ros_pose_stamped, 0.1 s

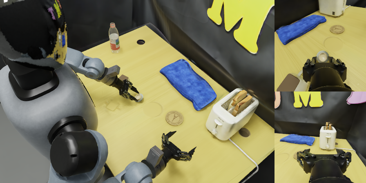R 415 -218 137, 95 14 -29, 15 -99 3, 103. L 430 166 28, 56 -39 -73, -67 -73 -13, 48. Camera -30 -500 1026, 37 53 -76, 82 -57 -1
right_pose: {position: {x: 0.4153, y: -0.2179, z: 0.1374}, orientation: {x: -0.801, y: -0.069, z: -0.593, w: 0.035}}
right_gripper: {position: 0.1032}
left_pose: {position: {x: 0.4299, y: 0.1657, z: 0.0277}, orientation: {x: 0.857, y: -0.361, z: 0.360, w: 0.078}}
left_gripper: {position: 0.0477}

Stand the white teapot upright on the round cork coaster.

left_pose: {position: {x: 0.4226, y: 0.1695, z: 0.0356}, orientation: {x: 0.856, y: -0.363, z: 0.360, w: 0.079}}
left_gripper: {position: 0.0484}
